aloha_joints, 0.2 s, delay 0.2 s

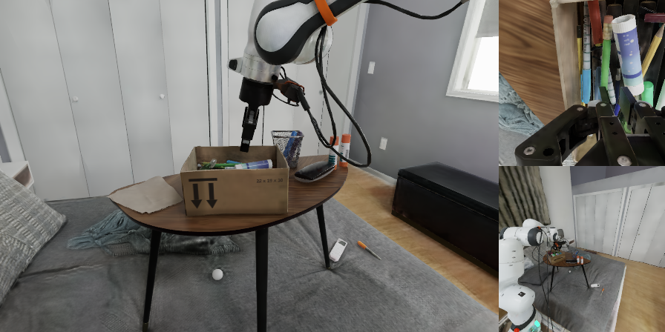R joints 8 20 13 -100 -5 132 -34, 660 243 120, 22 11 -97, -84 53 -13, 18. Camera 44 593 300, 82 -48 -32, -51 -86 -1
[0.147, 0.355, 0.223, -1.751, -0.080, 2.311, -0.601, 0.20]

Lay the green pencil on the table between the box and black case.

[0.177, 0.420, 0.201, -1.751, -0.145, 2.380, -0.551, 0.20]
